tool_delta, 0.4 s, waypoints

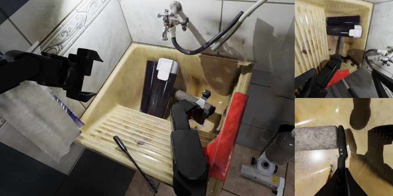R 71 864 477, 39 89 25, 69 -10 -71, 10. L -259 441 418, 27 82 50, 35 -57 75, 99. Camera 986, -18 80 57, 98 21 0

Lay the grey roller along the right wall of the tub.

R510557358505468531490 L497500500
